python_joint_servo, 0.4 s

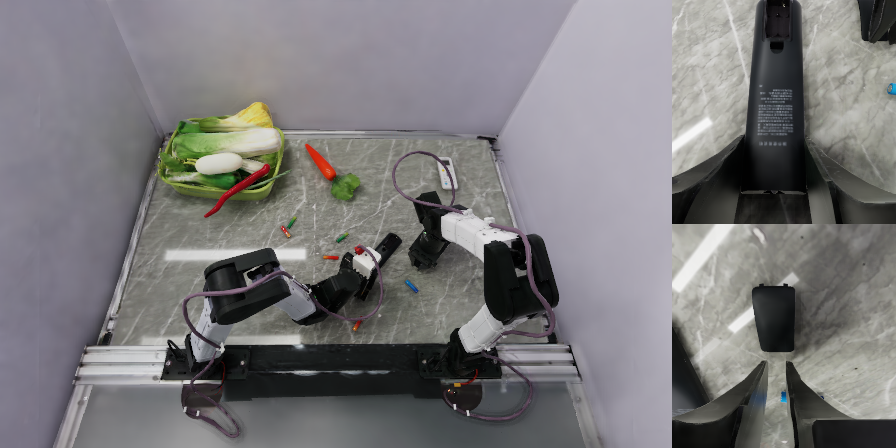R joints 13 93 53 -43 8 54, 264 -238 23, 16 -11 -98, -65 -76 -2, 17. L joints -67 116 42 50 -26 -10, 240 -88 18, 73 -59 -34, -63 -78 0, 47. Camera -181 20 953, 52 -3 -85, -1 -100 2
right.servo_j([0.222, 1.631, 0.921, -0.744, 0.143, 0.934])
right.gripper.move(0.017)
left.servo_j([-1.175, 2.016, 0.737, 0.880, -0.458, -0.175])
left.gripper.move(0.047)

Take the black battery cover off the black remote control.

right.servo_j([0.219, 1.658, 0.919, -0.742, 0.136, 0.932])
right.gripper.move(0.023)
left.gripper.move(0.002)
